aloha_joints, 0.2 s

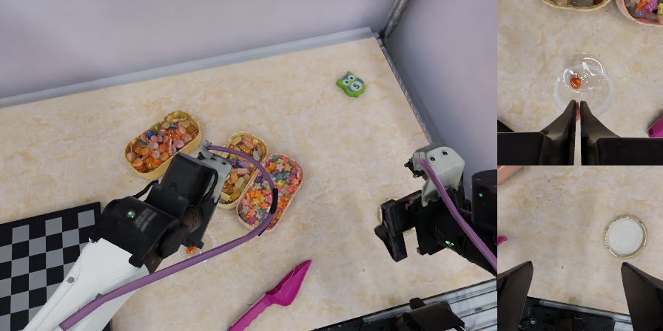R joints 0 47 57 -61 -6 -8, 203 -292 199, 62 11 -78, 18 -98 0, 86. L joints -41 101 86 -54 -3 -2, 293 66 128, 29 -20 -93, -62 -78 -2, 3. Camera 152 0 740, 36 -10 -93, -24 -97 1
[-0.710, 1.755, 1.497, -0.940, -0.046, -0.027, 0.03, 0.003, 0.824, 0.997, -1.060, -0.100, -0.138, 1.00]

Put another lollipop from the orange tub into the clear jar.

[-0.704, 1.768, 1.470, -0.944, -0.014, -0.011, 0.00, 0.003, 0.824, 0.997, -1.060, -0.100, -0.138, 1.00]
